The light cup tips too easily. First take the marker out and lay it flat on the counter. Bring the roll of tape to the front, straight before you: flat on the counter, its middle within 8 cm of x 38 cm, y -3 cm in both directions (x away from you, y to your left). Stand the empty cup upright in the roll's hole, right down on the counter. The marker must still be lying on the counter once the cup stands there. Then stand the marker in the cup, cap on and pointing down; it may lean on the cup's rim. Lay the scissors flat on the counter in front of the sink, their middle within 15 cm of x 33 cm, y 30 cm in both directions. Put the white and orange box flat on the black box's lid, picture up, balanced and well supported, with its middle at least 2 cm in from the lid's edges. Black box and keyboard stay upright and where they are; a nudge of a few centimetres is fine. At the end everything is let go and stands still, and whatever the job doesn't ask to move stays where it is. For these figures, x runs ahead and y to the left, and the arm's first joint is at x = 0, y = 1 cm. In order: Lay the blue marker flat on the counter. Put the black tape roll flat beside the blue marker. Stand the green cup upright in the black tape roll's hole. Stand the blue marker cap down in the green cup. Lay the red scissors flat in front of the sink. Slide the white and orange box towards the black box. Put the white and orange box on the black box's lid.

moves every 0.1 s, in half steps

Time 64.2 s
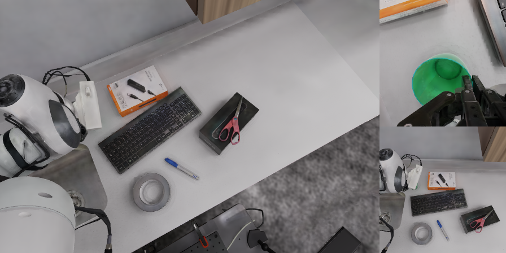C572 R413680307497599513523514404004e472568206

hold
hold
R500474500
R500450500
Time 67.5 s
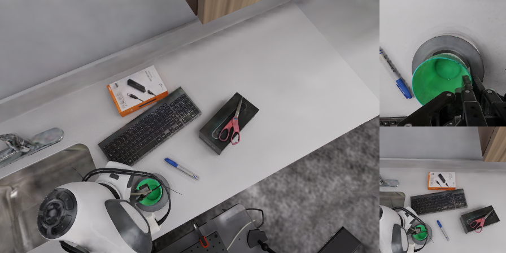C572 R462676250512599507413514453003e520550166

R500532500
R498526501
R499514503
R501504502
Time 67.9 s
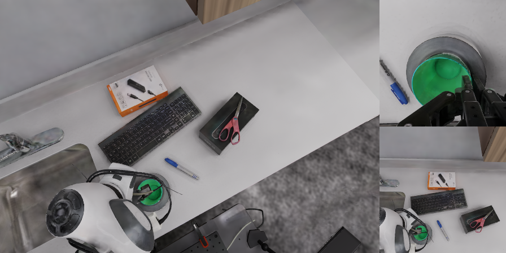C572 R462680250512599507413514453003e517550168

hold
hold
hold
R501500497500498500540
R501500497500500500540
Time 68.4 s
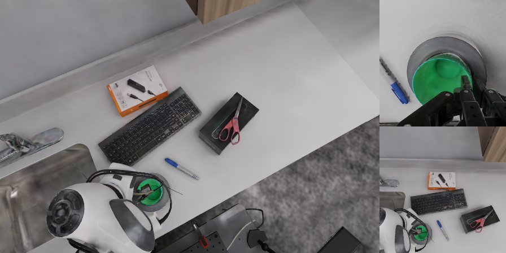C572 R462680250512599507413514453011e518550167

R496476497500500500540
R494454496500500500535
R506442499497522504525
R519448502494546510517
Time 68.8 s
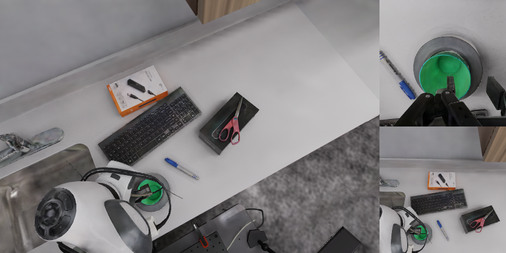C572 R463671250511599505408512464046e522551164

R535474512491558513508
R537492511492562515500
R538504510492564515500
R535502512493566517500
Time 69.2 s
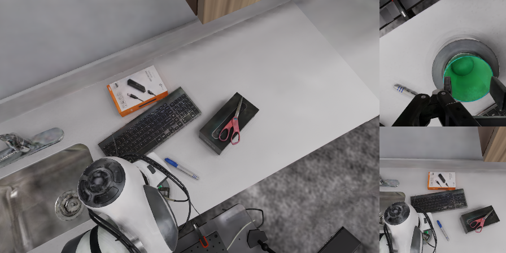C572 R471669253500600496401500510050e525551161

R536500514493566517500
R537502513494564514500
R537504511494564514500
R535504512494564514500
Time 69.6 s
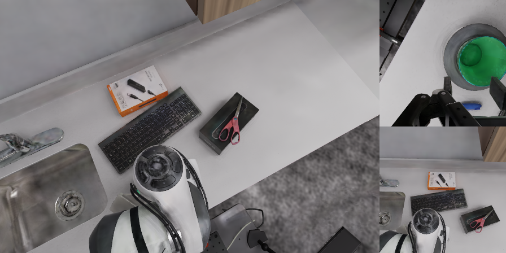C572 R480669256487599495418492557050e526552158

R538510515493564517500e491500486
R538516515493566517500e488498493
R538520515494566516500
R536520516494564514500
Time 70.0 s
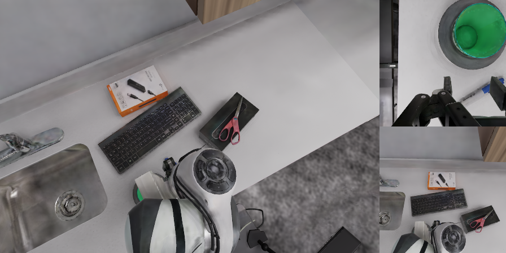C572 R488672259474596499457489589050e525552156

R535520517494564514500
R537520517494566514500
R536520516494566514500
R536520514494564514500
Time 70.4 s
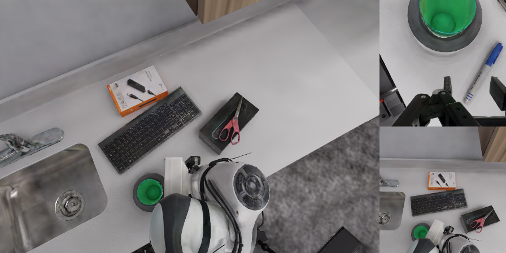C572 R497676262465593510506492600050e524552156

R536518516494564514500
R536520516494562514500
R528516513494550512500
R526514512495538509500
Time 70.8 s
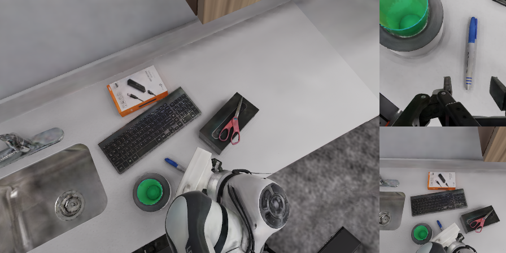C572 R504679265463591520546499589050e524552156

R513508509498524505500
R509506505499514503500
hold
hold
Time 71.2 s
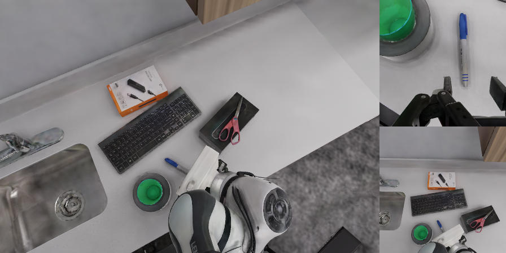C572 R506680266463590523554501584050e524552158

hold
hold
R486516513500498500500
R474532524
R481554520
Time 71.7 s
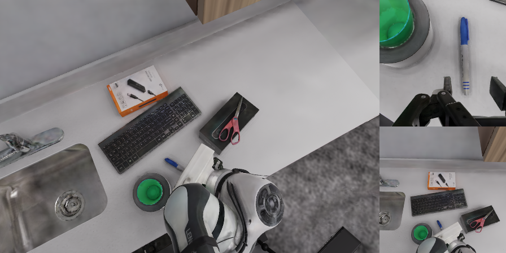C572 R502684268463590522553501585050e523551164

R499560507
R508546498
R504534503
R498516505
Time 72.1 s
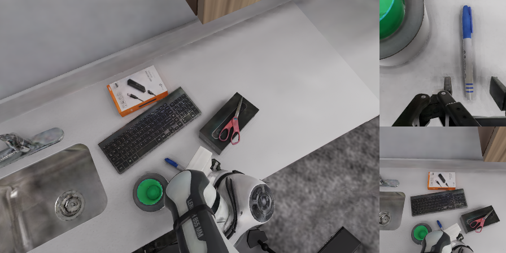C572 R503693268463590523553501585050e520551175

R501508502
hold
hold
hold
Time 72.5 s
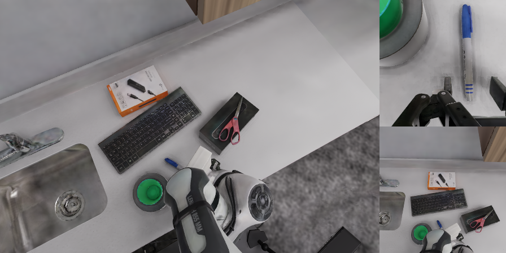C572 R503693269463590523553501585050e519551176

hold
hold
R502500499500498500460
R500498500500498500460
R500498500500500500460
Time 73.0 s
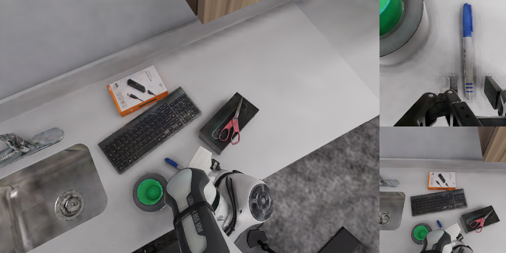C572 R503693269463590522552500585032e520551176

R500498500500500500463
R500500500500498500472
R500500500500500500482
R500500500500500500491
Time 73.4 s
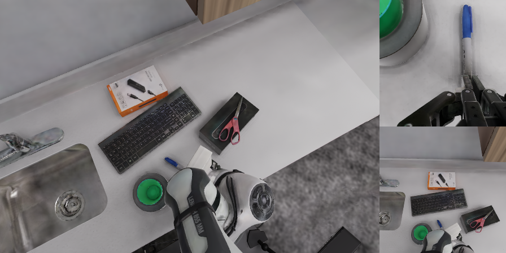C572 R503693269463590523552500585002e520551176

R500504496
R501504497
R501504497
R501504497
R501504497
R501504497
R501504497
R501504497
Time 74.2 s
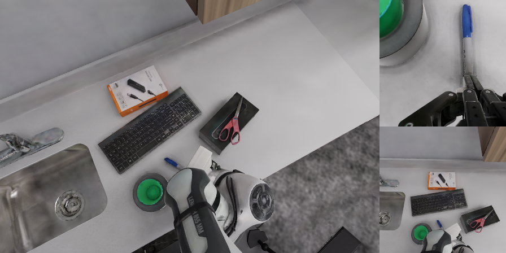C572 R503693269463590523552500585000e520551176

R500502500500500500530
R500500500500500500530
R500504500500500500527
R498510501499500498518
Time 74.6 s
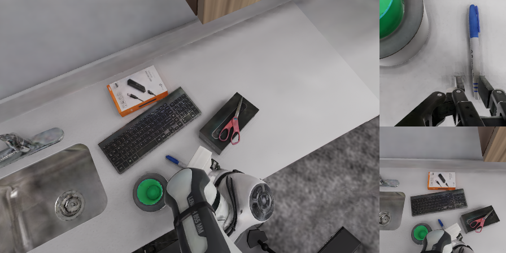C572 R502693269462590523552500585025e520551176

R497512504500500500509
R499514503
R501514497
R500500500
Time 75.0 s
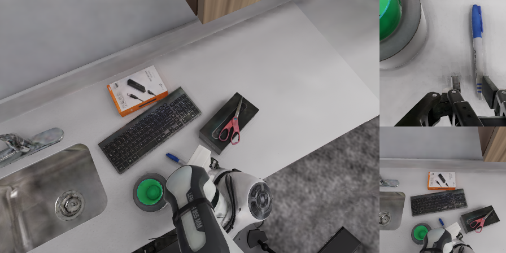C572 R502693270462590523552500585030e519551177

R500500500
R504492494
R505492496
R503492496e509500487
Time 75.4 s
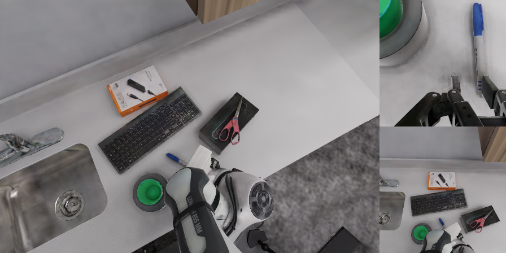C572 R503692269463590522552500585030e520551176

R499494503
R497496504
R500496504
R500496504
R499496503
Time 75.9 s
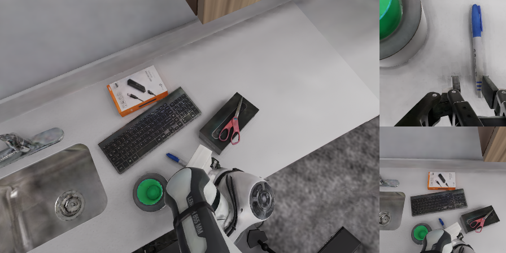C572 R503692270463590523552500585030e520551175

hold
hold
hold
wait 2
R503500512502500499507
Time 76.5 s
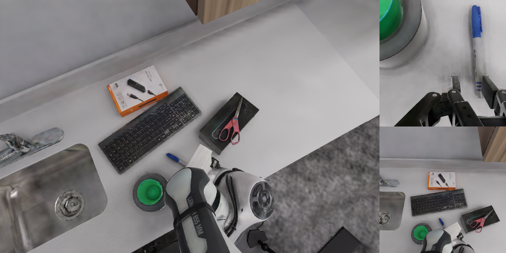C572 R503692270462590523552500585031e520551176

R507500523502498499507
R508506525500500500505
R504516518
R502518508
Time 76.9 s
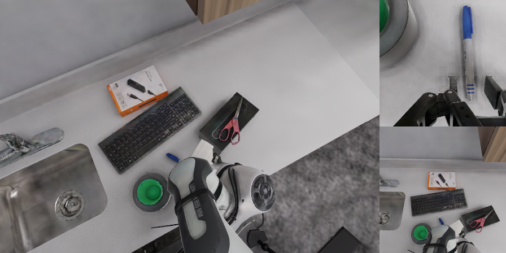C572 R504693273462590523552500585037e517551180

R500514504
R499506503
hold
hold
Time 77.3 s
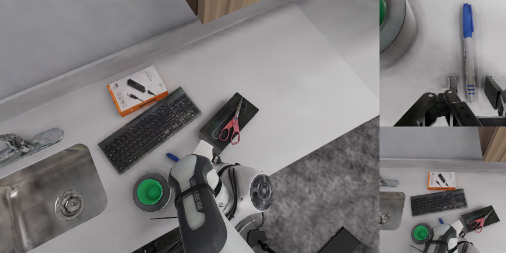C572 R504694273462590523552500585037e515551182

hold
R501502502502498499462
R501502502502500499462
R501502502500500500466
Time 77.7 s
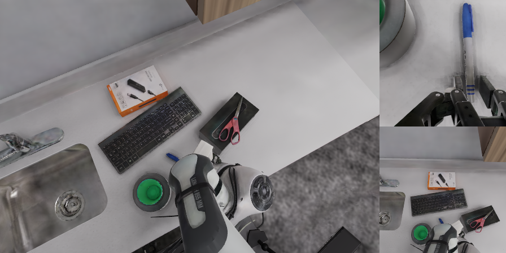C572 R504695274462590523552500585019e515551182

R500500500500500500476
R502500499500500500485
R502500499500500500491
R499500498500500500491
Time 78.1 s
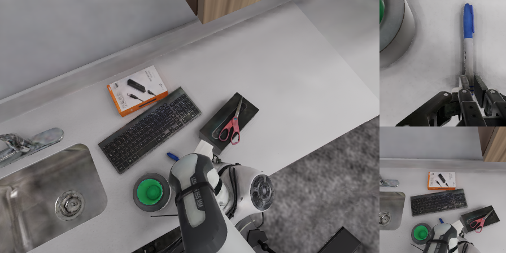C572 R504695274462590523552500585009e516551181

R499500498500500500491
R499476498
R500452500
R490418498503486488491
R483408493506470475491
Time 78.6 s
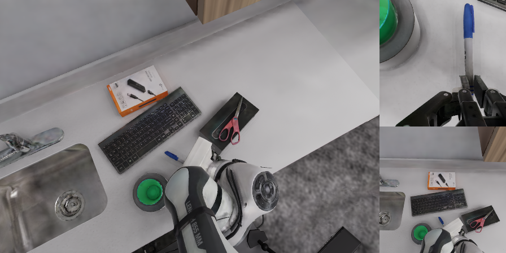C572 R503684274465591522545495589009e521551170

R472410487508458461491
R470416488508456456491
R474430488508456456491
R472430493510456457491
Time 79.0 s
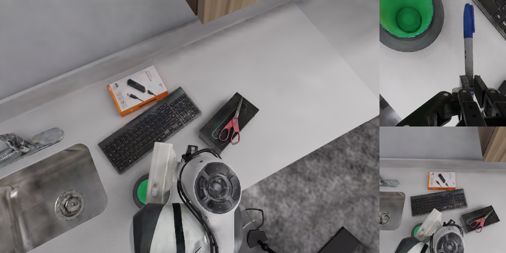C572 R496667272487597521508480598009e519551154

R472428493510454457491
R473432491508454456491
R471440492509456458491
R471446494510456457491
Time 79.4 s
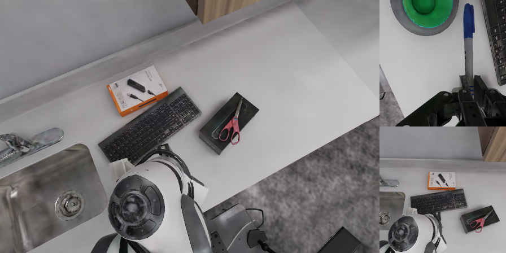C572 R489653271508596528467476591009e517553144

R471458492510454457491
R470464492510454457491
R471474494509454460491
R471480494511454459491
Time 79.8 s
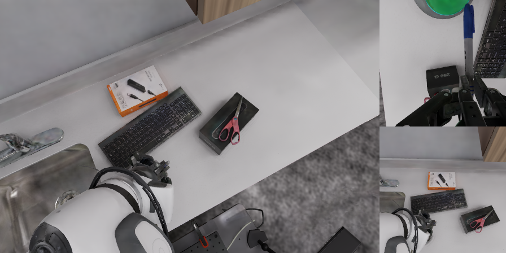C572 R482646270525588541431486571009e516555139

R474492493509460464491
R475498494509466469491
R486502498505476478491
R488500499504484485491
